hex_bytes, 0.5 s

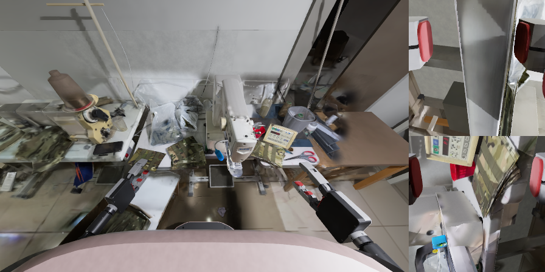R 464 633 286, -9 34 94, 3 94 -34, 106. L -364 784 405, 25 26 93, 8 -97 25, 81. Base. Camera 750, 0 77 64, 100 0 0

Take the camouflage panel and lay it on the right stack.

8008008008008008000007F97CA7597F08057F94248008007FD
